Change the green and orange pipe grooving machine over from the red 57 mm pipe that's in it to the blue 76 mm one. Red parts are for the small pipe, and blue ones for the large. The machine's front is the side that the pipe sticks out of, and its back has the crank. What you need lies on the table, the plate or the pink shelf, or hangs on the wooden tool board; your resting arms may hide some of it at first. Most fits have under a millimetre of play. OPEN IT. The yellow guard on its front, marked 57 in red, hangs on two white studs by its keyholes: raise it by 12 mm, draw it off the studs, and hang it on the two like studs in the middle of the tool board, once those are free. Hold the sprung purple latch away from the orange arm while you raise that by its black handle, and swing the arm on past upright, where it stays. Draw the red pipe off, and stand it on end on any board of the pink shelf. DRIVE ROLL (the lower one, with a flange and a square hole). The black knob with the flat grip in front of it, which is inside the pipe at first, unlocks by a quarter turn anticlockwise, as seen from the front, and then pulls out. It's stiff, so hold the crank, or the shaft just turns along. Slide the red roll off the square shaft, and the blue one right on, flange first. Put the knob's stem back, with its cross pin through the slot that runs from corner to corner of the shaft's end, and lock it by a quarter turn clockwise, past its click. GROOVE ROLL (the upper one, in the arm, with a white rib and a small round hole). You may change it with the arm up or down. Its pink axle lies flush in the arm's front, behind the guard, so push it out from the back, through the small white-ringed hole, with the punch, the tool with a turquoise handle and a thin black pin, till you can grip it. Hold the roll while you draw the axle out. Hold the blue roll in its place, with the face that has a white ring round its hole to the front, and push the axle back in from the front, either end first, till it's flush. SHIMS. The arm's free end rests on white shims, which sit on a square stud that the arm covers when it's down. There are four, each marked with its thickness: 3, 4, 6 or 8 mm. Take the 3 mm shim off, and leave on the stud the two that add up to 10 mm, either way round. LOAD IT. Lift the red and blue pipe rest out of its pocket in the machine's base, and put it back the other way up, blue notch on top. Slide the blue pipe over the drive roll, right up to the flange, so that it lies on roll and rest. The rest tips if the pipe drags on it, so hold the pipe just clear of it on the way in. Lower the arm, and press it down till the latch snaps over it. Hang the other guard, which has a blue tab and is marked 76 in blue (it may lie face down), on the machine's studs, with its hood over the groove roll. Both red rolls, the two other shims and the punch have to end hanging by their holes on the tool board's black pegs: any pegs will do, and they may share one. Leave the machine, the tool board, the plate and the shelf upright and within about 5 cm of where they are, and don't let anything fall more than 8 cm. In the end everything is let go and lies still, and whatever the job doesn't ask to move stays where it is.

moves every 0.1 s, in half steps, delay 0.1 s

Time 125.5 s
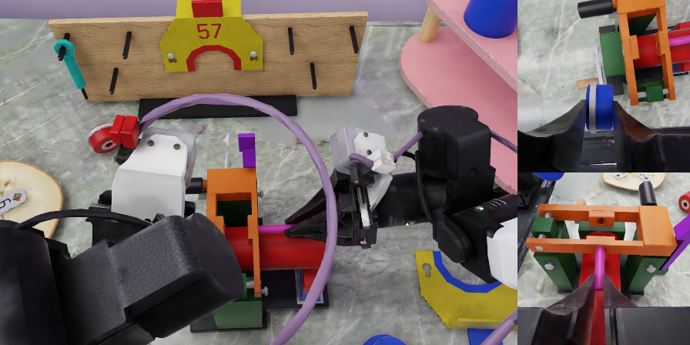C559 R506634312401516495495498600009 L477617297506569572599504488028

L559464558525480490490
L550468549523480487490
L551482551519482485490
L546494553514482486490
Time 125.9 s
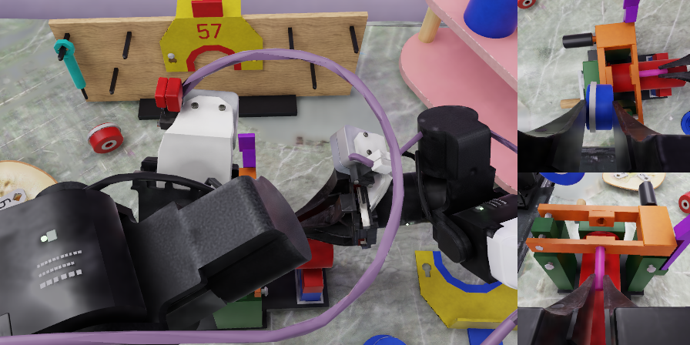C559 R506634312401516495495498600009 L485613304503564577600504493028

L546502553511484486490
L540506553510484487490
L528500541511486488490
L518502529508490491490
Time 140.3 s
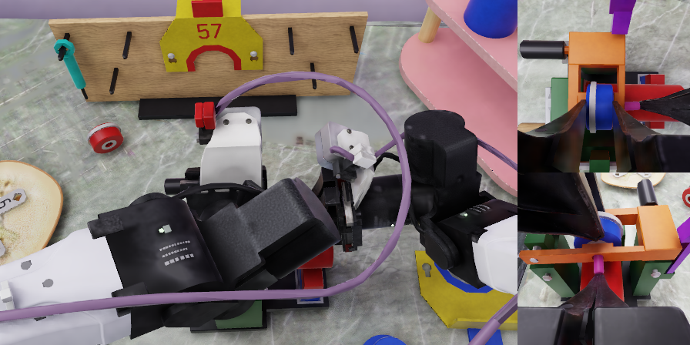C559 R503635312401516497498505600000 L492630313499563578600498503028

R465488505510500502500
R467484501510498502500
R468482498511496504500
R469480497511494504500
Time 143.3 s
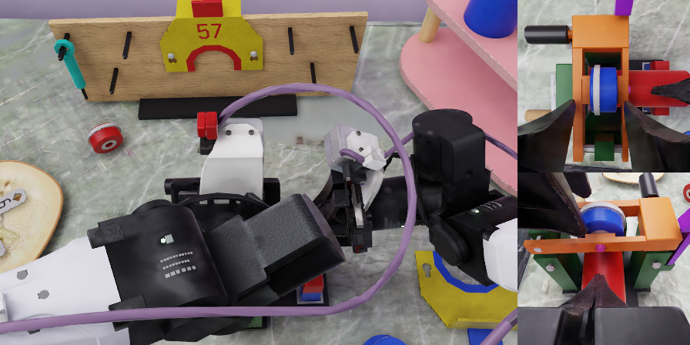C559 R506636311402518497497505600000 L492630308498565576600501502052

R502508496 L505470493507496492500
R500504500 L502470499508496494500
L500474503508496494500
L500474503508496494500
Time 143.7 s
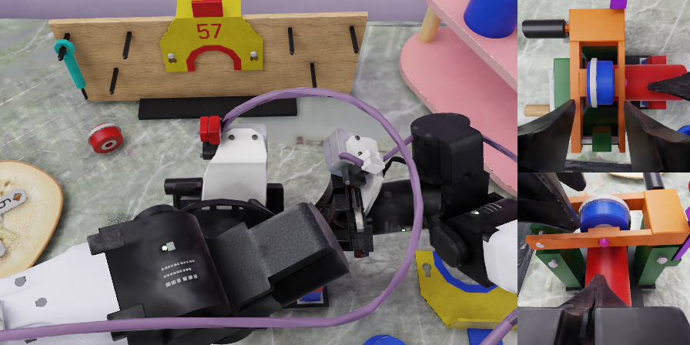C559 R506637310402519496497507600000 L492629307499566575600501501052

L500476503508496494500
L500476503508496494500
L501476504508496494500
L501482504506496495500
L500492503
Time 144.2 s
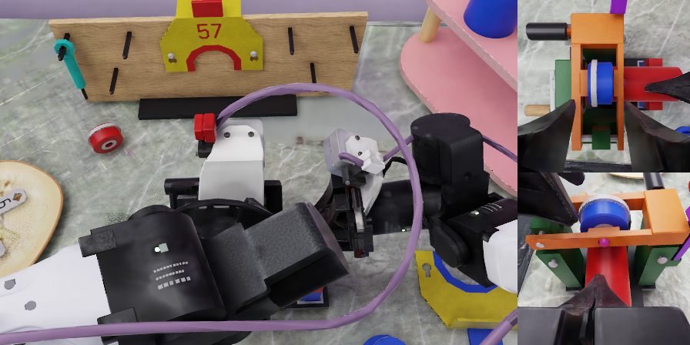C559 R506637310402519496497507600000 L492627307499564577600499502052

hold
hold
L500504500
L500504500
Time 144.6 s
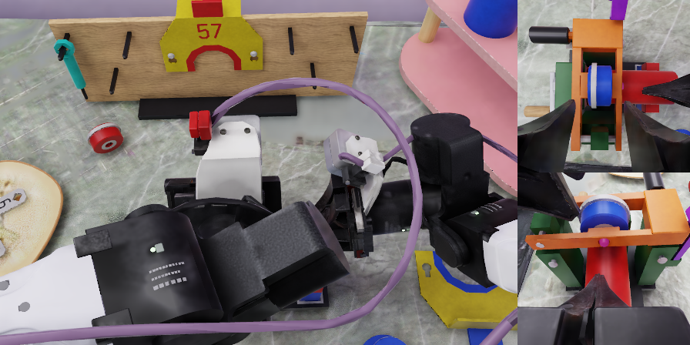C559 R506637310402519496497507600000 L493625307499563578600497503052

L500504500
hold
hold
hold
L500504500
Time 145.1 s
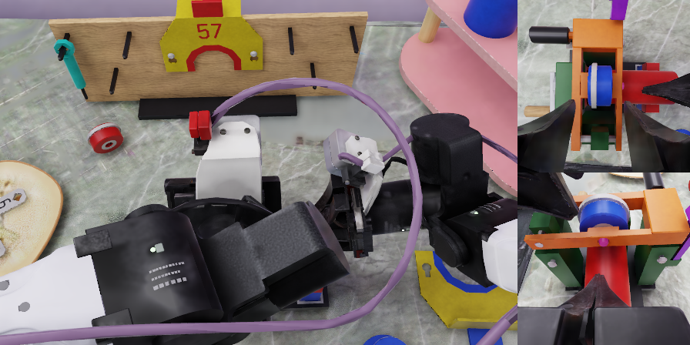C559 R506637310402519496497507600000 L492625307499563578600497503052

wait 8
R489482506507500505500
R480466511513498510500
R474468513513500510500
R473478511511502507500
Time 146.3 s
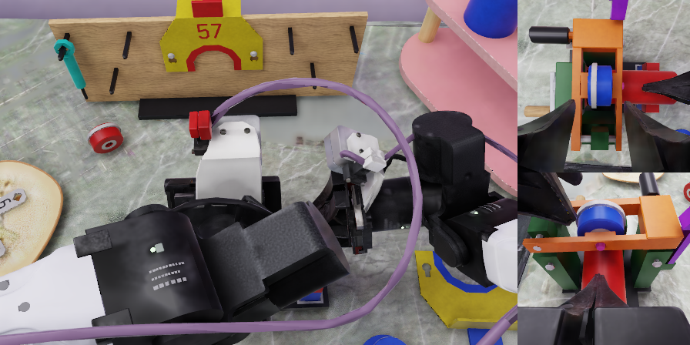C559 R505635312401517497498504600000 L492625307499563578600497503052

R473488509507502502500
R476494502503500500500
R478496498
R478496495502500499500
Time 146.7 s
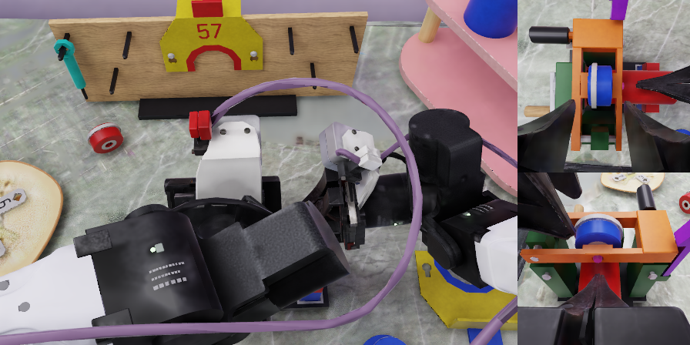C559 R503634312401515496497501600000 L492625307499563578600497503052

R482494497
R484496500
R490496503
R491496505
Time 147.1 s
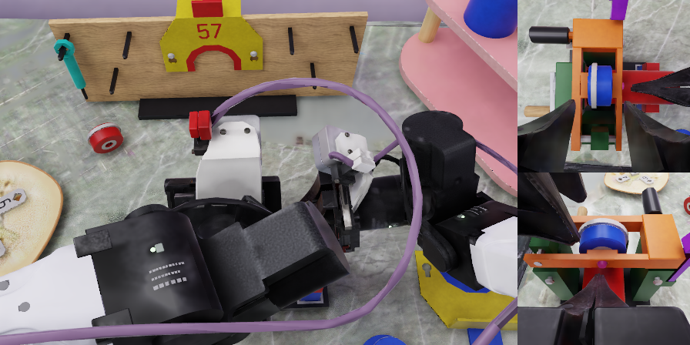C559 R502634311401515495495502600000 L492625307499563578600497503052

R491496505
R491496505
R493496503
R495494504
R497494505
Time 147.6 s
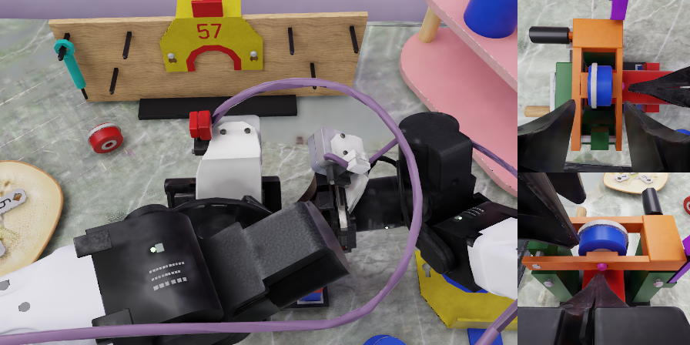C559 R501634311401515496496502600000 L492625307499563578600497503052

R498494504
R500492503
R498494501
R500494500
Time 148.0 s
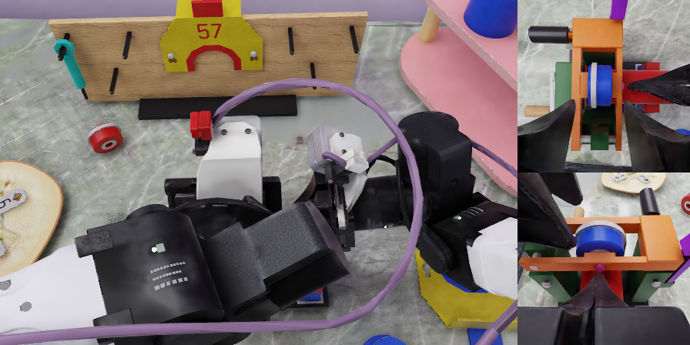C559 R500634311401516497497501600000 L493625307499563578600497503052

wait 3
R500498500
hold
R496498501
R494498499
R492498499
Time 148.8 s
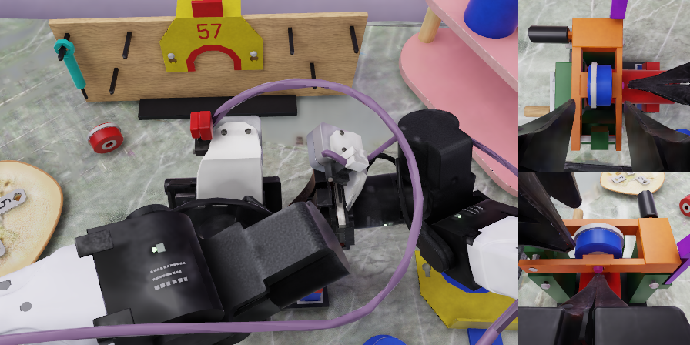C559 R500633312401515497497500600000 L493625307499563578600497503052

R489500499
R489500499
R488502502
R490502503
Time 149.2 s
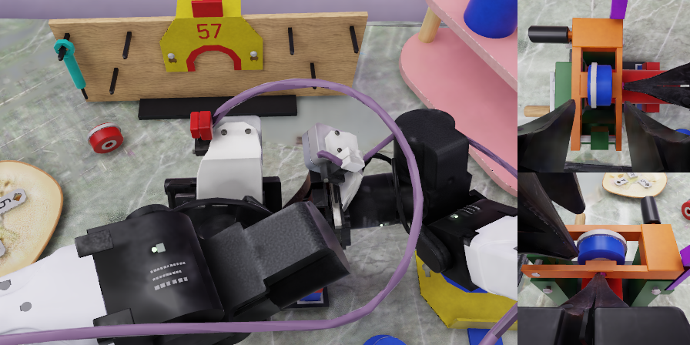C559 R499633311401515496496500600000 L493625307499563578600497503052

R488502504
R490504503
R494504502
R494506502
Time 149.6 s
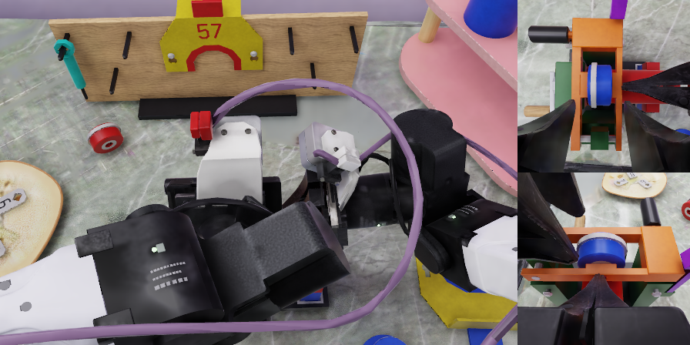C559 R498633311401515496496501600000 L493625307499563578600497503052

R494506502
R494506502
R494506502
R494504502
R494504502
R494504502
R494506502
R509506495500496500500 L496488527497516500527
R527506489500492500500 L492474550496532498527
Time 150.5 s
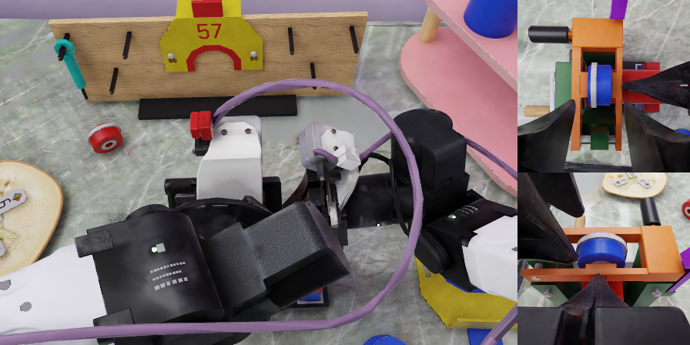C559 R498633311401515496497501600000 L493626307499563578600498503056

R528508487497492500500 L493470552496532495519
R535508492497494500500 L479454560501518486500
R541506500497500500500 L474450554505504478500
R545504508499504498500 L459456561505492478500
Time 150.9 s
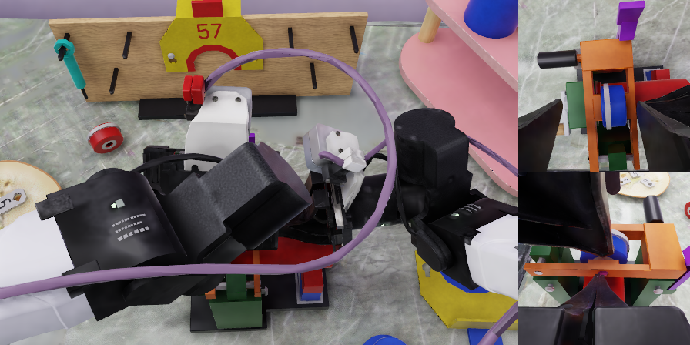C559 R500633311401515495495501600000 L488625315505566575600499494079

R539504504 L462464551505490481500
R529502495 L456468548508484481500
R520502489 L452472546509482482500
R516502487 L438476550512476483500
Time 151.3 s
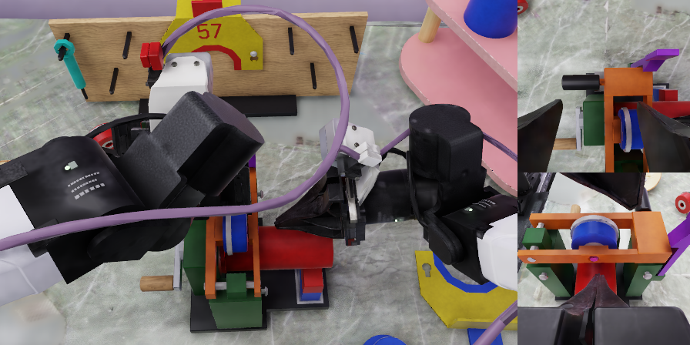C559 R503633313401516498498500600000 L482623322502567575600495501079

R514500489 L444472548513476484500
R515500490 L444474545517478489500
R515500490 L442476546519478492500
R512500490 L427480553522474498500
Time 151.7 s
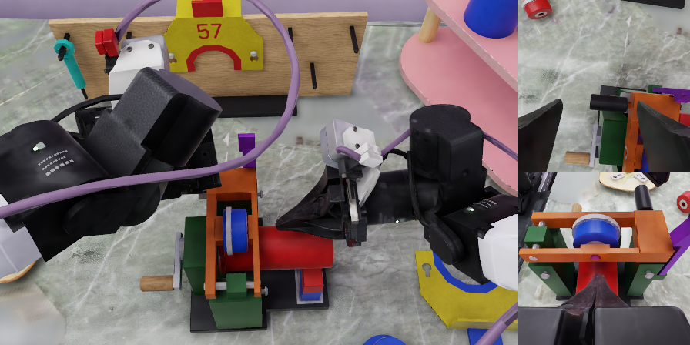C559 R504633313401516497497500600000 L471625329494566575599493513079

R508502491 L435476547523478500500
R504506492 L436478552528480503500
R503508495 L437484553531482506500
R503508497 L428488561533480509500
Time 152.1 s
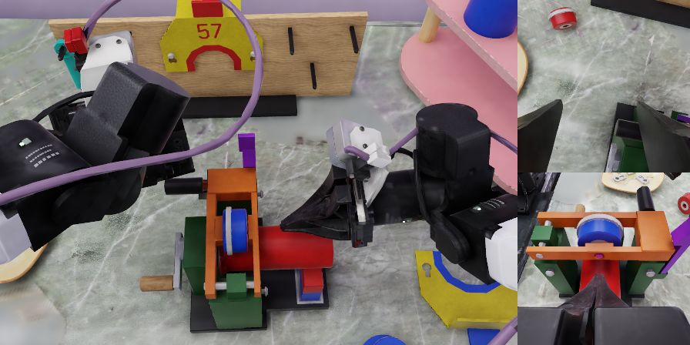C559 R505632312401515496496500600000 L461628334485563576597496523079

R502508499 L425492566537480511500
R502508499 L428492571543482514500
R500506500 L433492570545484515500
L437490571548486512500
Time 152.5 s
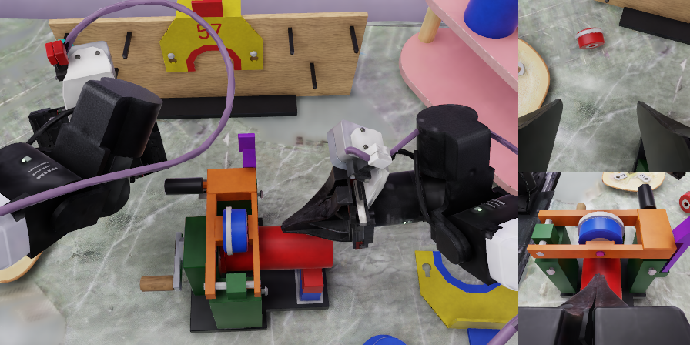C559 R505633311401515496496501600000 L450635341473554579595503530079

L439490577551484513500
L443492576550484511500
L454498583546482506500
L464498589547478501500
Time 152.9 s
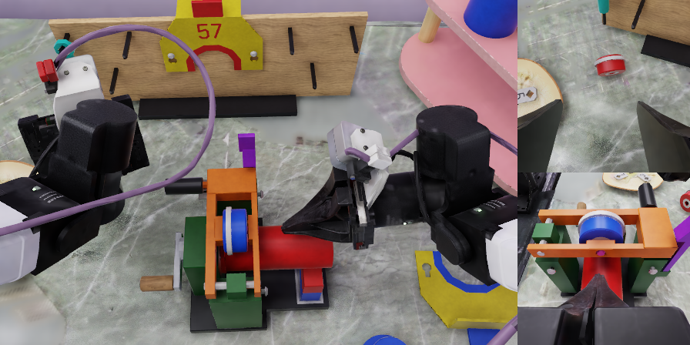C559 R505633311401515496496501600000 L440642348464540584593508536079

L470492591546476496500
L479480566539482494500
L487480554531486493500
L494476546528490493500
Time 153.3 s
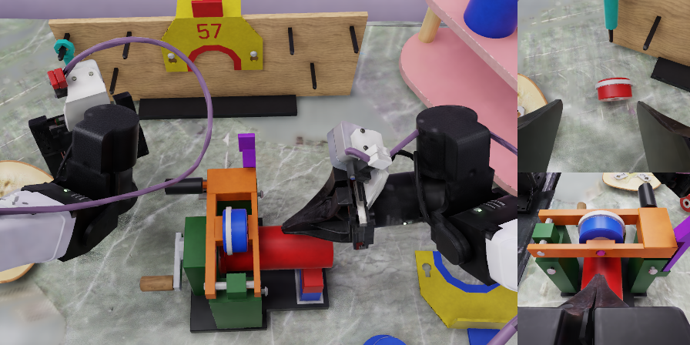C559 R505633311401515496496501600000 L436649358456530585590507544079

L498488545521490494500
L498494542516490495500
L500482544516492495500
L501470543519492492500
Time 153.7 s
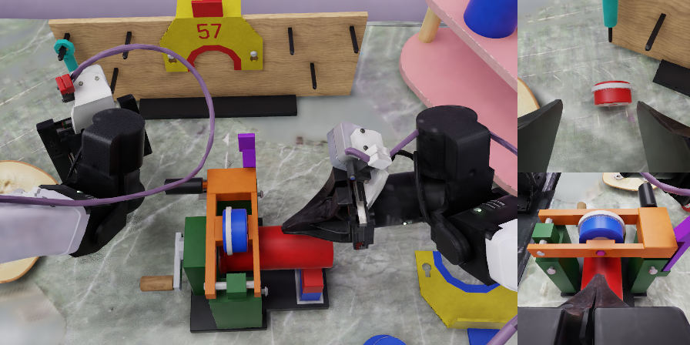C559 R505633311401516496496501600000 L436655360454529584589507546079

L500468541519492492500
L499470537518492493500
L499472537518492493500
L499474537518492493500
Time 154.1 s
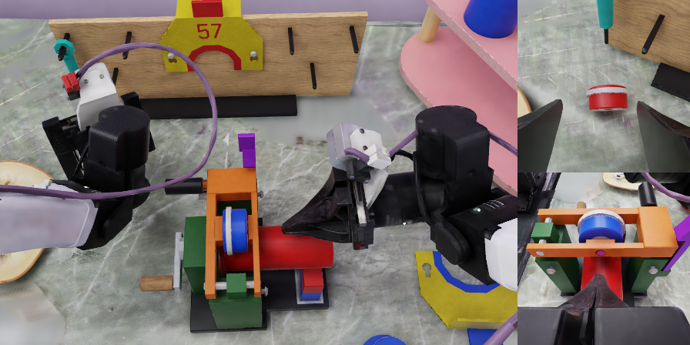C559 R505633311401516496496502600000 L436656363453529584588507547079

L499470534518492493500
L498466530517494492500
L497460528517494492500
L499458527517494492500
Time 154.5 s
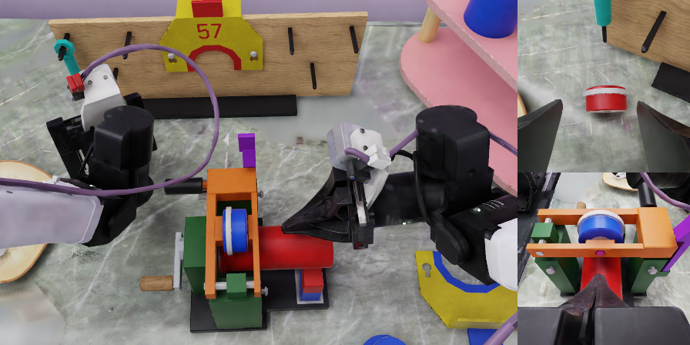C559 R505633311401515496496501600000 L436658364452529583588508548079

L499458527518494493500
L500460526517494492500
L499466521515496493500
L499478514511496494500
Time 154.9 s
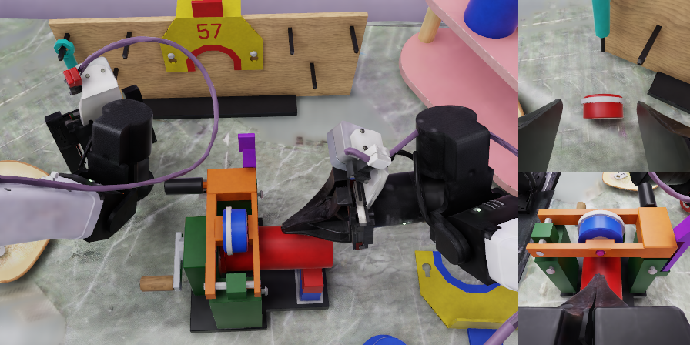C559 R505633311401515496496501600000 L436656366452527583587505549079

L499488506507498497500
L501494502
hold
hold
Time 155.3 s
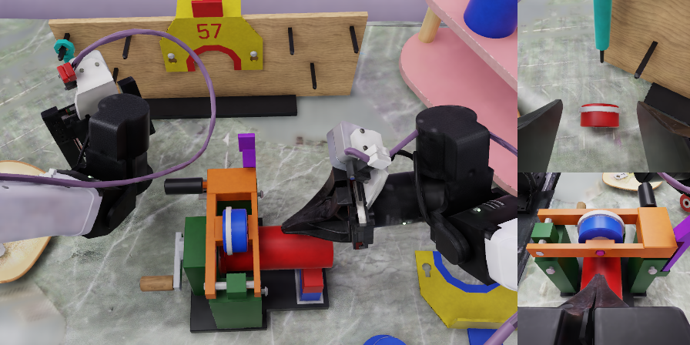C559 R505633311401515496496501600000 L435653368451524584586501551079

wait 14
L499518498
L497532500500500497500
L498544501
L497558500
